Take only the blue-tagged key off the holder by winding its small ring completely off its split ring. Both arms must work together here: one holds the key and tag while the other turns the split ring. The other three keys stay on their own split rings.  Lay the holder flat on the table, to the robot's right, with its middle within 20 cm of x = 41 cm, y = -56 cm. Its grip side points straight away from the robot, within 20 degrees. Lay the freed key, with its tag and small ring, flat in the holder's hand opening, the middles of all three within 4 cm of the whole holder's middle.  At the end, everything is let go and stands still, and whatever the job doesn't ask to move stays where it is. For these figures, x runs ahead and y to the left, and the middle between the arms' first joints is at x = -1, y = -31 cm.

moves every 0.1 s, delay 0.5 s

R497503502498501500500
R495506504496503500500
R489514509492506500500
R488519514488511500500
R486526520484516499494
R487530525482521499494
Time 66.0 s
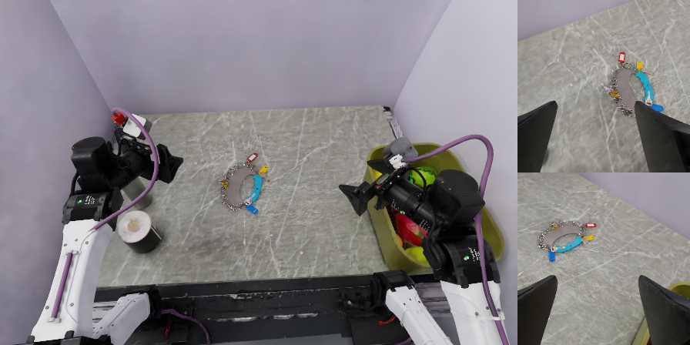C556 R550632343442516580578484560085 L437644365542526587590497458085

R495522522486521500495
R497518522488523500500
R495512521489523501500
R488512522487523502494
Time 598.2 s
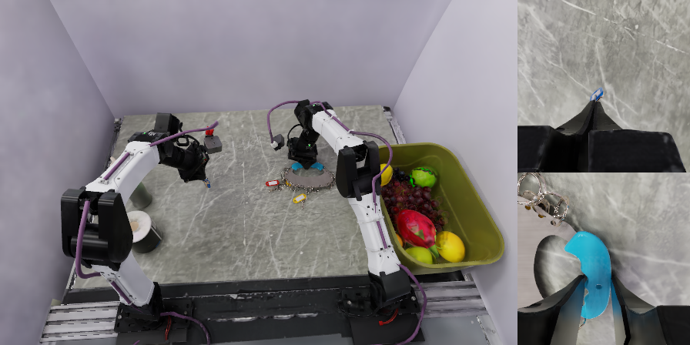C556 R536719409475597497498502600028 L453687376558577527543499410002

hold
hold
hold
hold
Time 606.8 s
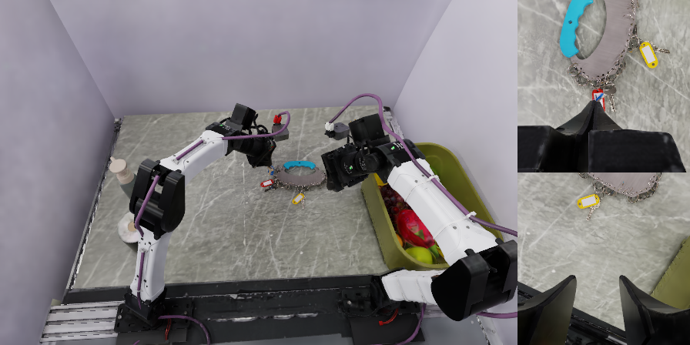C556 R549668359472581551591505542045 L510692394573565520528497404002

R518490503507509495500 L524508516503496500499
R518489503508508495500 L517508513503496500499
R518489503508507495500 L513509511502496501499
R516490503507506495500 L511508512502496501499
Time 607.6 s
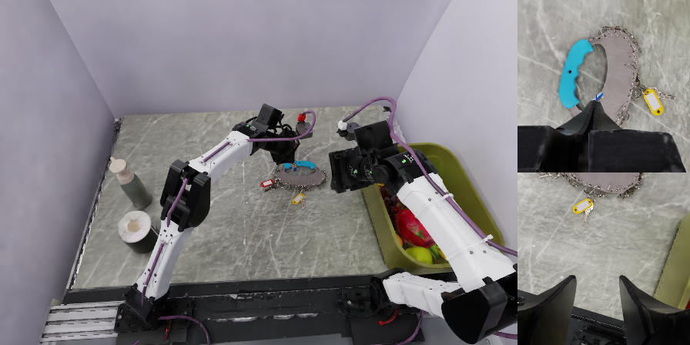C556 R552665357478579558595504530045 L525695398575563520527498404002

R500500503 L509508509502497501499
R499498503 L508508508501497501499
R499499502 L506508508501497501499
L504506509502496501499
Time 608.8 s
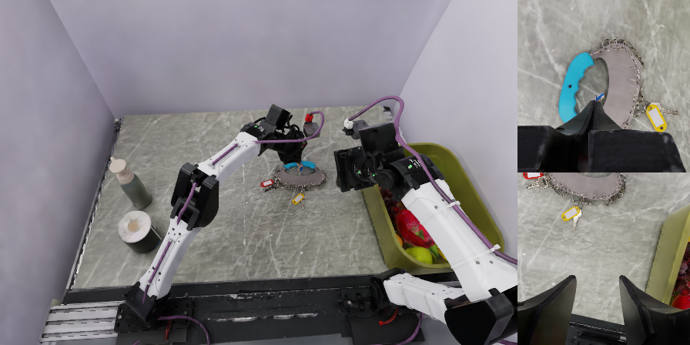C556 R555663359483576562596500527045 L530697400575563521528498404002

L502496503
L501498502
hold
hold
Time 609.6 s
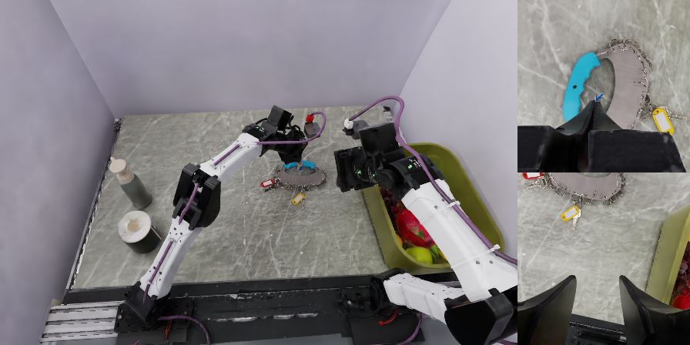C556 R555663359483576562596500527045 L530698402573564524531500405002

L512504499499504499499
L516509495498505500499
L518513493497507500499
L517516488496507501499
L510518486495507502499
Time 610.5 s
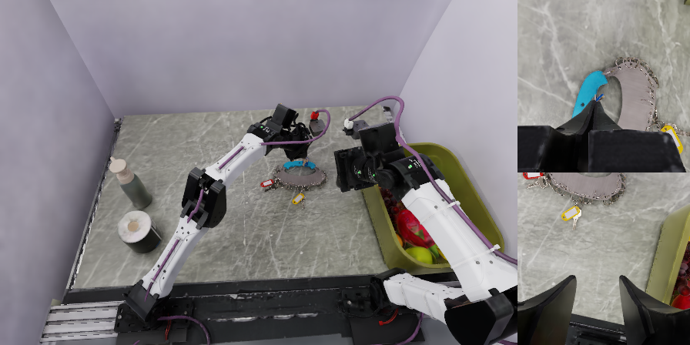C556 R555663358483576562596500527045 L537698406576559525529503404002

L480516491497503503499
L476519494497503506499
L474520498497503508499
L473524497496505510499
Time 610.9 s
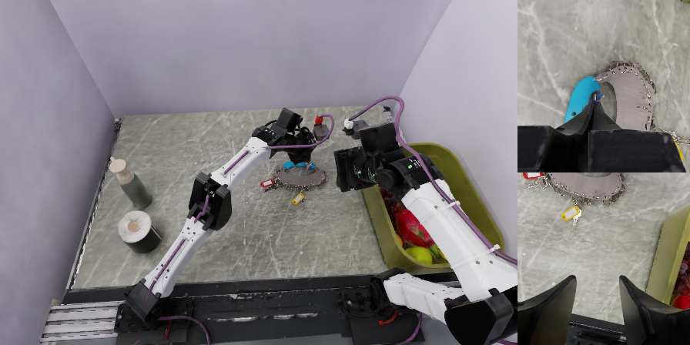C556 R555663358483576562596500527045 L540703404578559522525502403002

L473527494495506512499
L479523494495505510499
L479525493495505509499
L478526492494503508499
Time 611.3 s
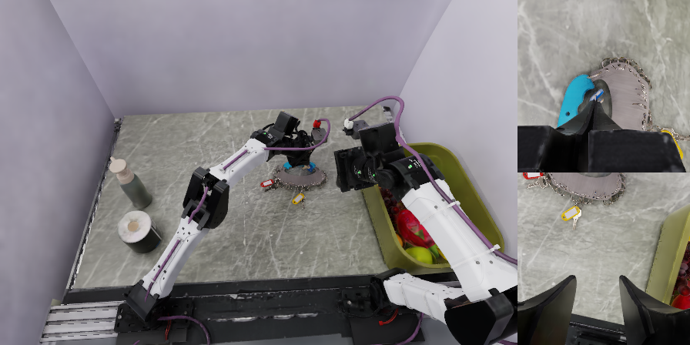C556 R555663358483576562596500527045 L537704403578559520523503403002

L478527492493503508499
L476529492492501507499
L475531492492501507499
L474532492492500507499
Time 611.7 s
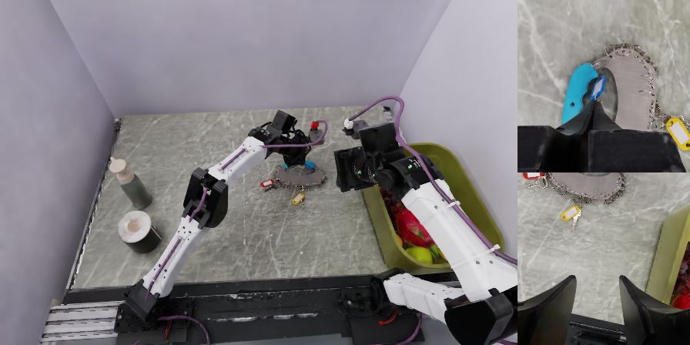C556 R555663358483576562596500527045 L535705403576563517519505402002

L473533492492499509499
L472535492491498509499
L472535493491498510499
L472535493491498510499
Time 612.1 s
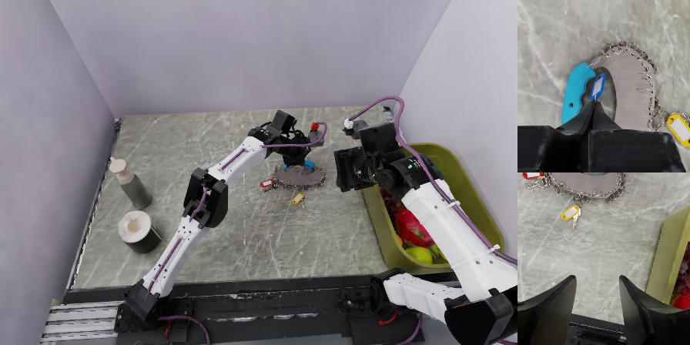C556 R555663358483576562596500527045 L535706403577562516515506401002

L472535493490497511499
L472535492490497511499
L472535492490497511499
L472535492490497511499
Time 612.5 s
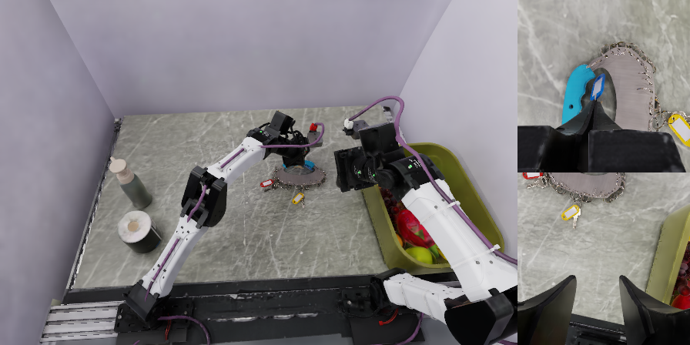C556 R555663358483576562596500527045 L535706403578560515514507401002

L472535492490497511499
L472535492490497511499
L475529492490497510499
L478524492491496509499
L483516493491496507499
L487508493491495505499
L492501493491495504499
L497493493492495502499
L503491493493495500499
L510492493495496497499
L513498494496496496499
L519498495498496494499
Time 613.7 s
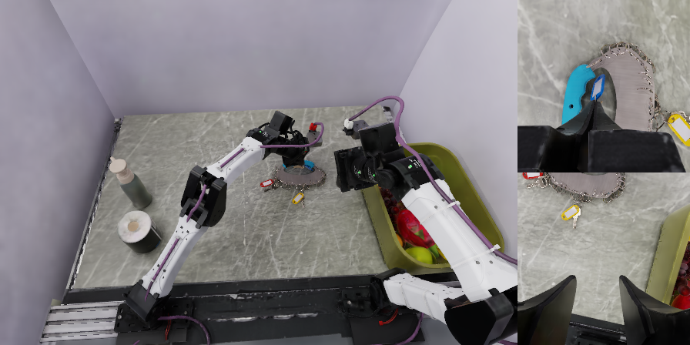C556 R555663358483576562596500527045 L534705403578561516516505401002

L518502495499497495499
L515503496499497496499
L508504499499498497499
L502507500
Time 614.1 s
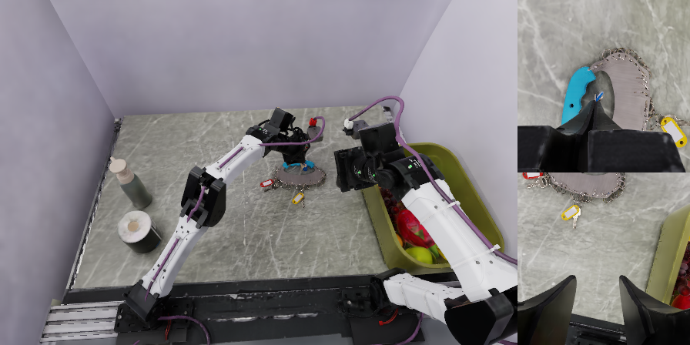C556 R555663358483576562596500527045 L536702403579559517521501402002

L496510500
L491511498
L486509497498499502499
L480510494496499504499
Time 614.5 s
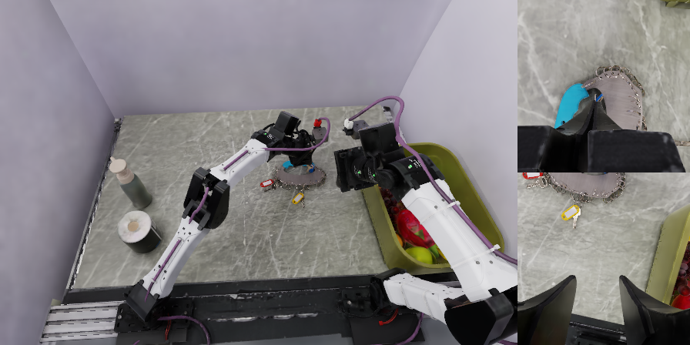C556 R555663358483576562596500527045 L542702402582554519522500402002

L476510494495498505499
L474511495495498505499
L476511497495498505499
L475512498495498505499
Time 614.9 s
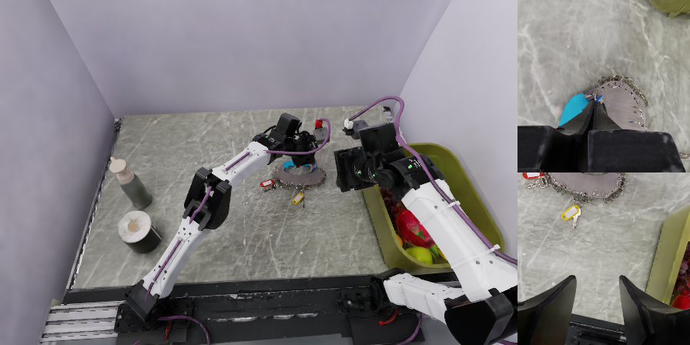C556 R555663358483576562596500527045 L543703403584551520522503402002

L476512498495499505499
L476513496495499505499
L477513494495500505499
L479513492495500505499
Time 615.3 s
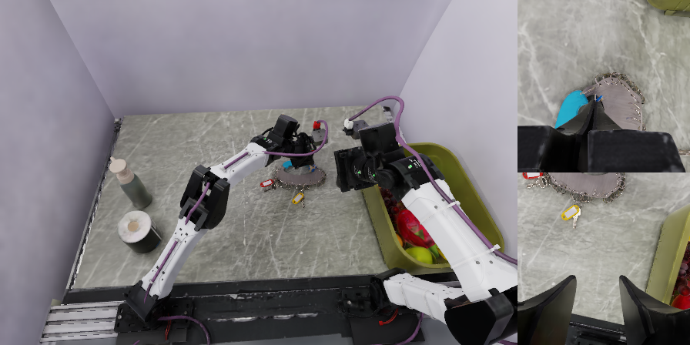C556 R555663358483576562596500527045 L541703402584551521522503403002

L483512490495501505499
L488502492497501503499
L491494495
L492493496
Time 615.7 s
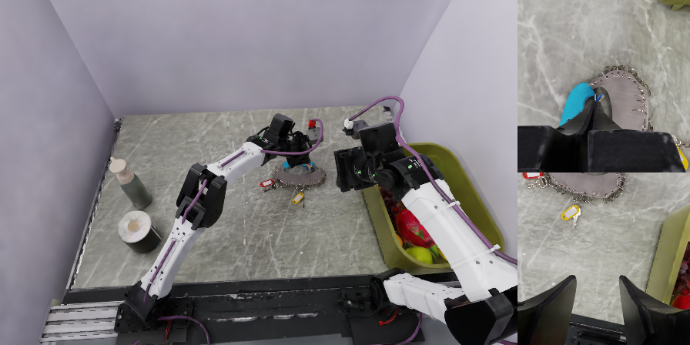C556 R555663358483576562596500527045 L538703404583551522524503403002

L492492496
L493491496
L493490497
L495487499
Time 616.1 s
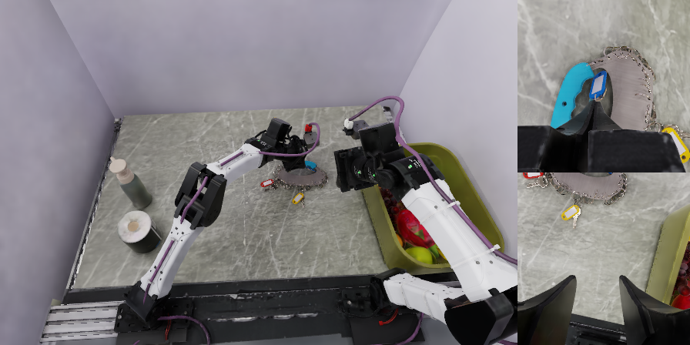C556 R555663358483576562596500527045 L535708402582554520525499403002

L498487501
L500492500
L501499498
L501504497
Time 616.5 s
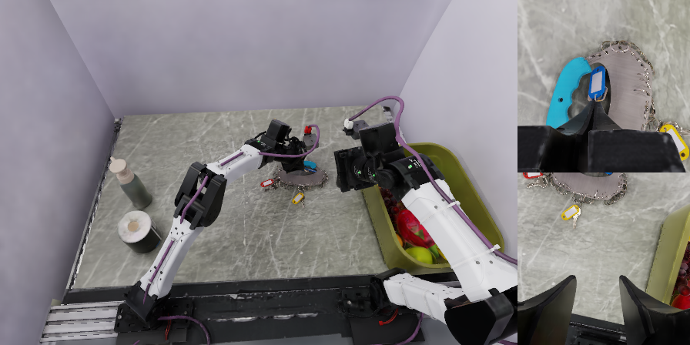C556 R555663358483576562596500527045 L534710401581556519524498403002

L501505498
L501504498
L501504499
L501504499
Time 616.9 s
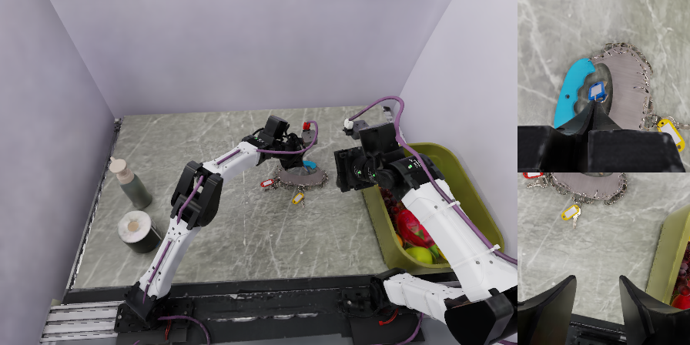C556 R555663358483576562596500527045 L533705401581555520524500403002

L501504499
L501504499
L501504499
L501504499
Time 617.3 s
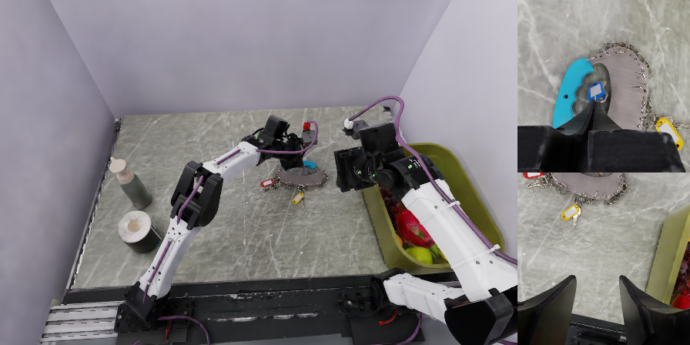C556 R555663358483576562596500527045 L533705401581555520524500403002

L501504499
L501504500
L501504499
L501504500
L501504499
L498505500499501501499
L496506501499501502499
L492510502499501504499
L489513503499502506499
L488515504499502507499
L486516505499502508499
L485517505499502508499
L486516506499501508499
L487514506499501507499
L489514506500500506499
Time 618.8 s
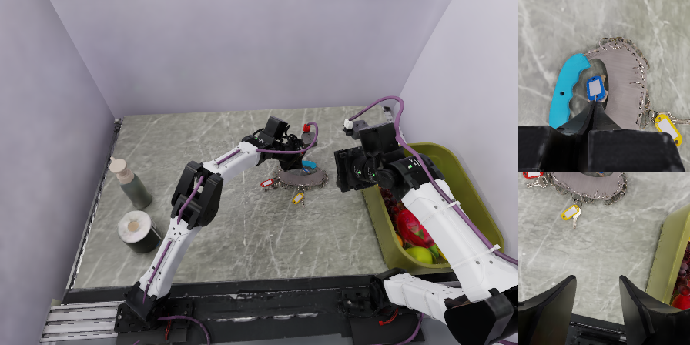C556 R555663358483576562596500527045 L532707400580558517522499402002

L489514505500500506499
L490513506500500506499
L490512507500499506499
L491512507501499505499
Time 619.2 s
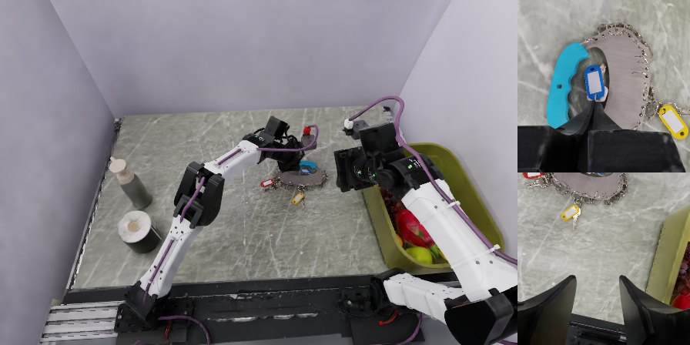C556 R555663358483576562596500527045 L530710400577562514519499402002

L490510506500498505499
L491508507501498504499
L492507507501498504499
L492507507501498503499
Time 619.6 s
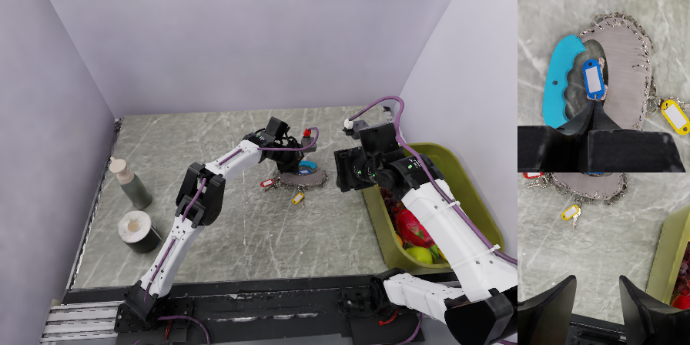C556 R555663358483576562596500527045 L530712400576564512517498401002

L492507507501498503499
L493506507501498503499
L493506506500498503499
L495504505
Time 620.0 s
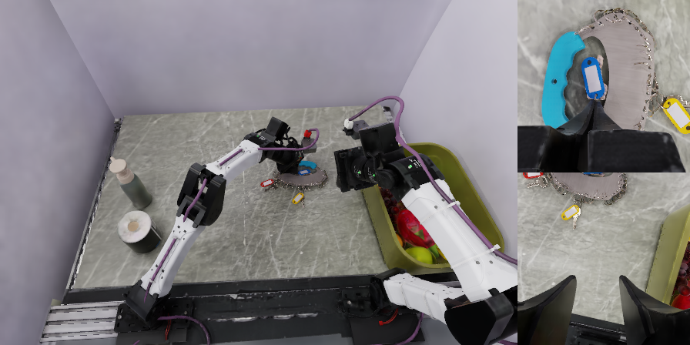C556 R555663358483576562596500527045 L529713400575565511516499401002

L496503502
L497504500
L499503498
L499503498
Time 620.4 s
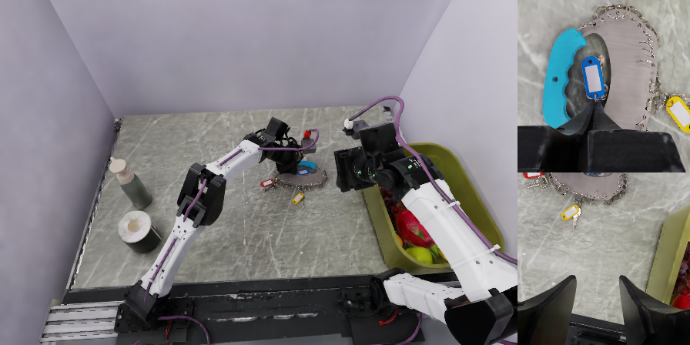C556 R555663358483576562596500527045 L528714401574566512517499401002

L499503498
L499503498
L499503498
L499503498
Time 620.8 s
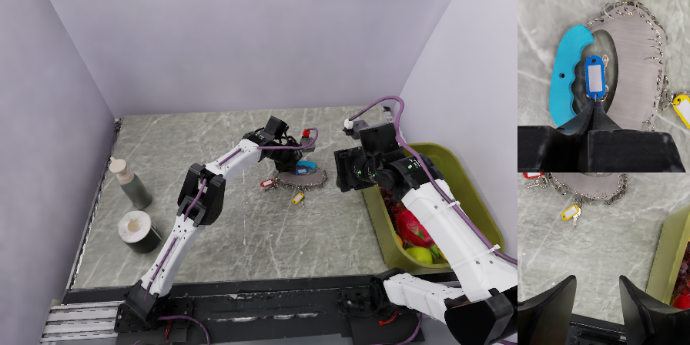C556 R555663358483576562596500527045 L528714402573567513518500402002

L499503498
L499503499
L499503498
L499503499
L499503499
L499503499
L500503499
L500503499
L500503499
L500502498502500500499
L500502498505500501499
L501503497510500501499
L501502495513500503499
L500502496516499504499
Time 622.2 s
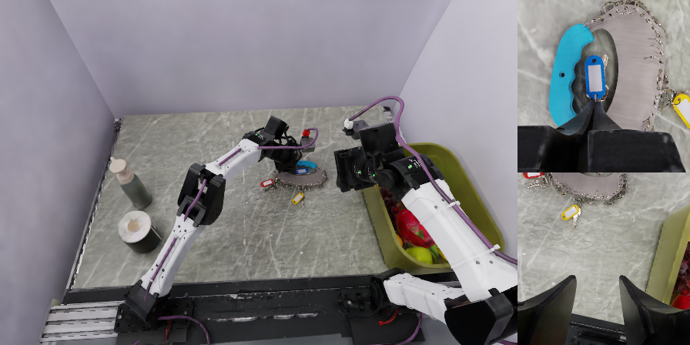C556 R555663358483576562596500527045 L527714402573567513518500402002

L501502496517499505499
L501502496518499504499
L502502496518499504499
L501502496518499504499
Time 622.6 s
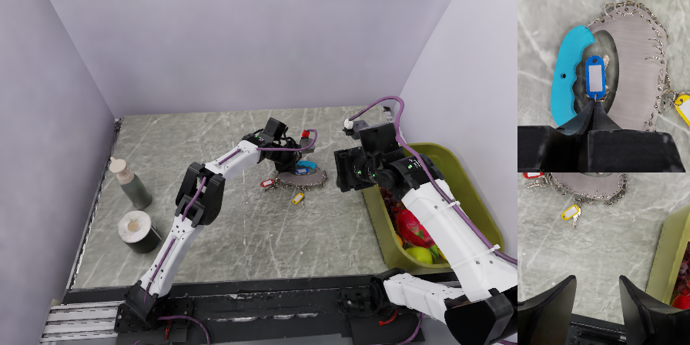C556 R555663358483576562596500527045 L527714402574565518518508402002

L501502497517499504499
L500501496515499503499
L500501496512499503499
L499501496507499502499
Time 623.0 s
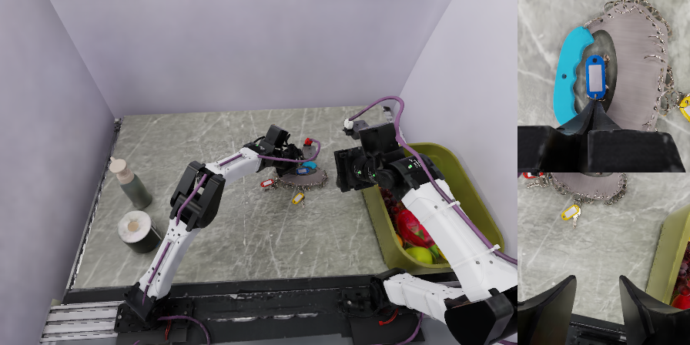C556 R555663358483576562596500527045 L528714401572564528517523404002

L498501496503499502499
L497501494
L498501493
L498501492
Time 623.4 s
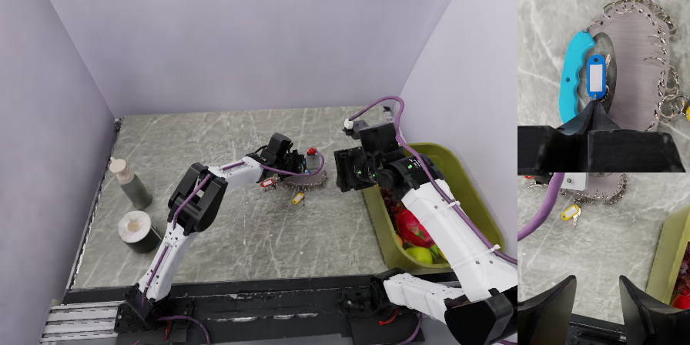C556 R555663358483576562596500527045 L529714401570560539516540410002

L498501492
L498501492
L498501492
L498501493
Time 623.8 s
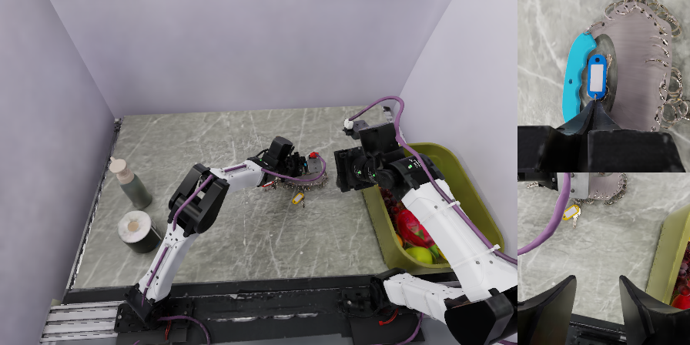C556 R555663358483576562596500527045 L529714401569559542516544411002

L498501492498500501514
L497501493498500501511
L497500493498500501509
L499497495
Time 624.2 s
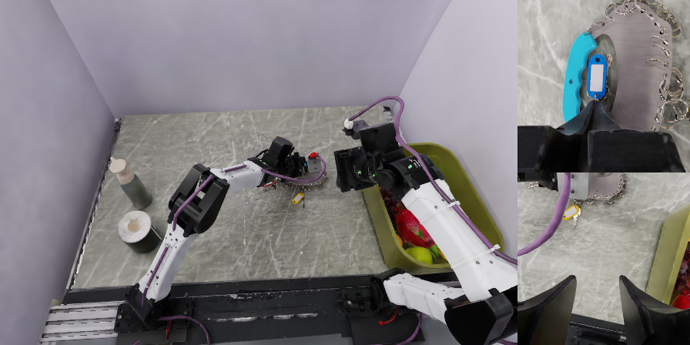C556 R555663358483576562596500527045 L529714401569559542516544412002

L501495495
L501495495
L500495496
L500494497
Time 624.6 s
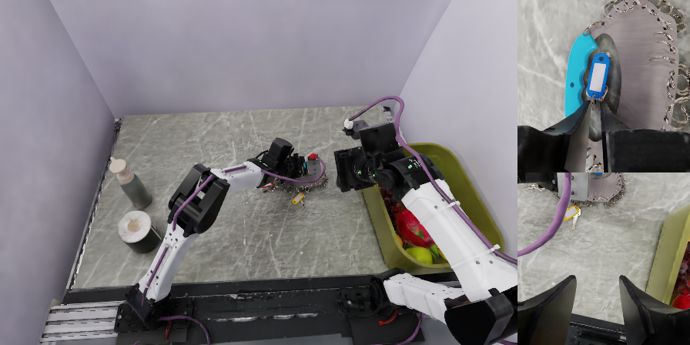C556 R555663358483576562596500527045 L528715401568560542516544411012

L500493498
L500492498
L498489498
L496485498
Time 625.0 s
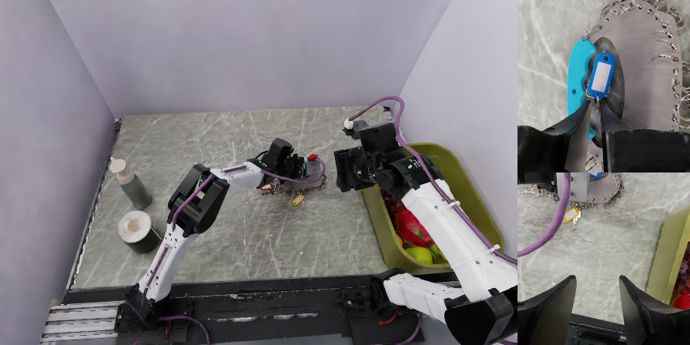C556 R555663358483576562596500527045 L528715400567561541516543411012

L493479497499500497500
L491471497497499496500
L488461496493497494506
L484451498490495491506
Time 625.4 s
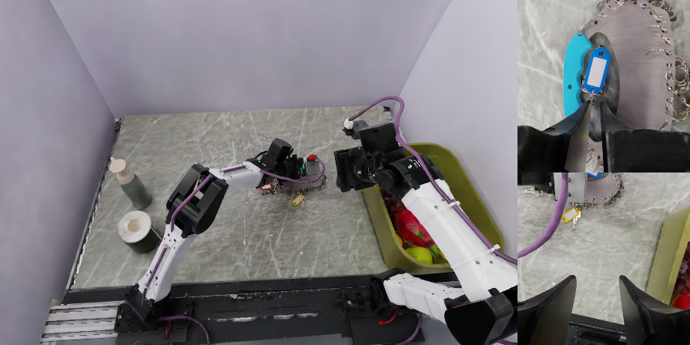C556 R555663358483576562596500527045 L527715398567563540516541410012

L482439502487492488508
L481432503486491486500
L481430502485490486506
L483429501486490485500
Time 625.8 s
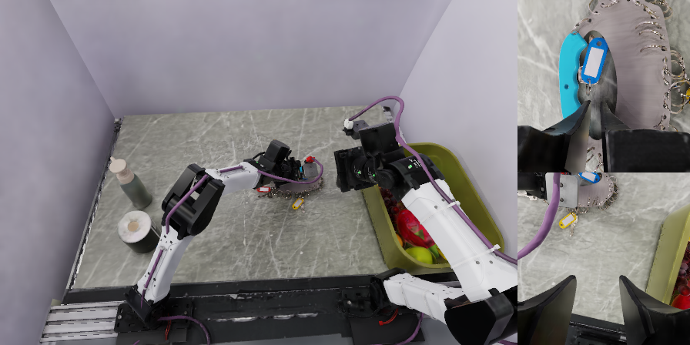C556 R555663358483576562596500527045 L522715393564568536515534407013

L480429499491488484506
L475431496495486483500
L472437495502485484506
L472446497506484485500
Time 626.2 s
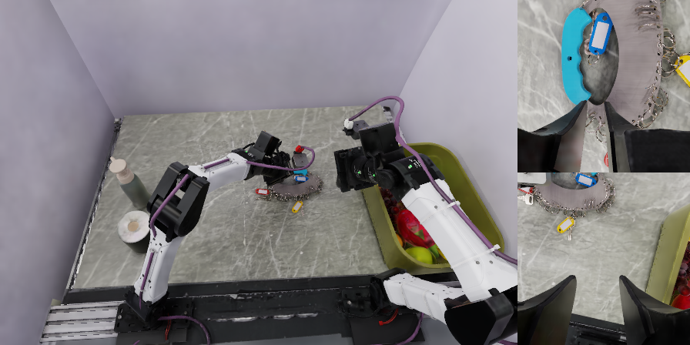C556 R555663358483576562596500527045 L512707389562573529527514405021

L477453502509485486500
L490461514512489487500
L493462521514490488500
L495462524516491489500
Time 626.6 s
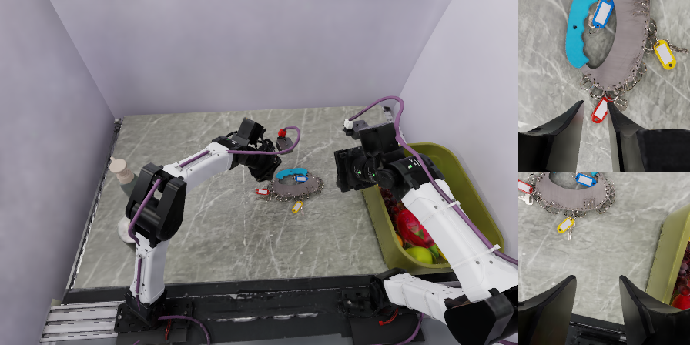C556 R555663358483576562596500527045 L501694383563573528542499409028

L493463522516491490500
L494460522516491490500
L497459525517492490500
L499462526516494490500
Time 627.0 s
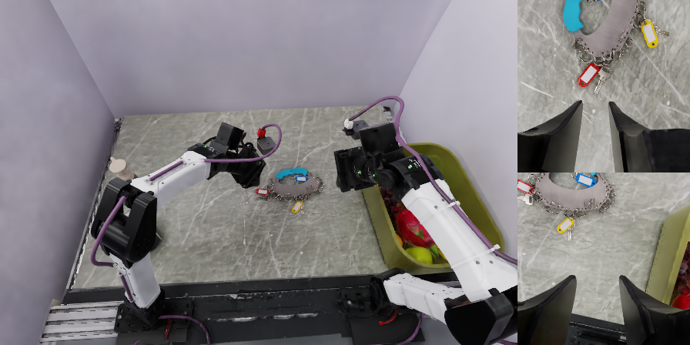C556 R555663358483576562596500527045 L492689376562571533553493415030

L499465525516494491500
L499466525515495492500
L499466524515495492500
L500464525516495492500
